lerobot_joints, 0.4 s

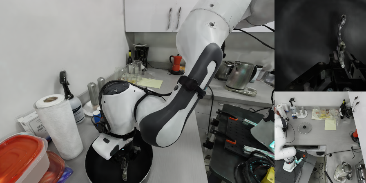R joints 34 47 13 -99 -16 144 -82, 448 476 29, -1 0 -100, -67 -75 1, 16. Camera 253 641 494, 55 -68 -48, -78 -63 1
{"j1.pos": 34.3, "j2.pos": 47.2, "j3.pos": 12.6, "j4.pos": -99.1, "j5.pos": -15.9, "j6.pos": 144.3, "j7.pos": -82.0, "grip.pos": 18}

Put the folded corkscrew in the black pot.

{"j1.pos": 35.4, "j2.pos": 49.4, "j3.pos": 12.0, "j4.pos": -96.2, "j5.pos": -16.7, "j6.pos": 144.1, "j7.pos": -80.7, "grip.pos": 39}
